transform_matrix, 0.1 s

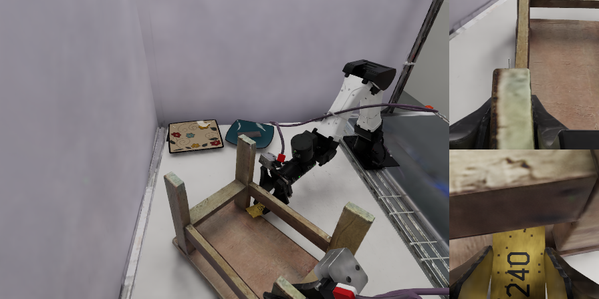R 450 -22 52, 82 46 -35, 48 -88 -2, 37. L 496 295 226, 62 -78 -10, -78 -63 3, 19. Camera 583 472 644, -5 -79 -61, -100 6 0
right matrix: 0.314 0.482 0.818 0.450 0.148 -0.876 0.460 -0.022 0.938 -0.023 -0.346 0.052; gripper: 0.037
left matrix: 0.082 -0.778 0.623 0.496 -0.060 -0.628 -0.776 0.295 0.995 0.027 -0.098 0.226; gripper: 0.019

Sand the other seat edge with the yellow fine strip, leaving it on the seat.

right matrix: 0.294 0.490 0.820 0.451 0.135 -0.871 0.472 -0.020 0.946 -0.028 -0.323 0.052; gripper: 0.000
left matrix: 0.112 -0.763 0.637 0.497 -0.055 -0.645 -0.763 0.295 0.992 0.051 -0.115 0.223; gripper: 0.000
